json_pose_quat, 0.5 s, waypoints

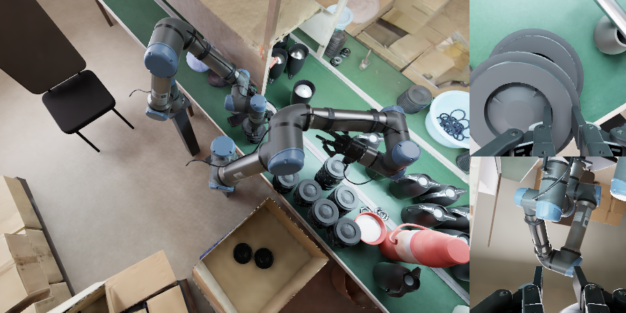R 301 -522 487, -27 96 -8, -93 -29 -22, 32. L 238 -222 125, 1 2 -100, -58 -81 -2, 21. Camera -242 -622 1361, 23 27 -94, 76 -65 0
{"right": {"position": [0.301, -0.522, 0.487], "rotation": [0.465, -0.633, 0.375, 0.492], "gripper": 0.032}, "left": {"position": [0.238, -0.222, 0.125], "rotation": [0.010, -0.952, 0.305, -0.003], "gripper": 0.021}}

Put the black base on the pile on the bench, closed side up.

{"right": {"rotation": [0.463, -0.635, 0.372, 0.494], "gripper": 0.031}, "left": {"position": [0.251, -0.245, 0.111], "rotation": [0.010, -0.952, 0.305, -0.005], "gripper": 0.000}}
